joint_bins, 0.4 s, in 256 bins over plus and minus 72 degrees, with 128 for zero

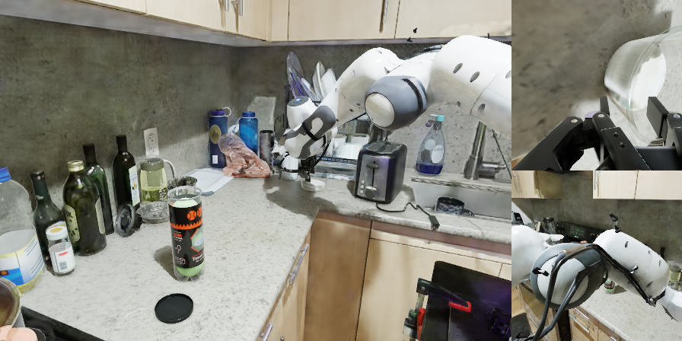R joints -19 63 -24 -64 -5 141 154, 658 -522 76, 4 -48 -88, 2 -88 48, 41. Camera 211 573 483, 51 -80 -32, -84 -54 1

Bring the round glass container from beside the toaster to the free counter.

128 134 125 134 132 127 126 122
